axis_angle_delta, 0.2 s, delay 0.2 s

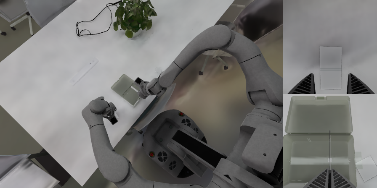R 521 -45 78, 34 0 -94, 0 -100 1, 1. L 586 196 58, 11 -3 -99, 26 97 0, 60. Camera 308 199 1093, 18 -23 -96, -78 -63 0

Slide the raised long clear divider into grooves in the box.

right position: 0.1 0.0 -0.6; rotation: 0.30 -0.90 -0.32 0.2; gripper: 0.0
left position: 0.0 0.0 0.0; rotation: 0.41 0.27 -0.87 0.1; gripper: 6.1
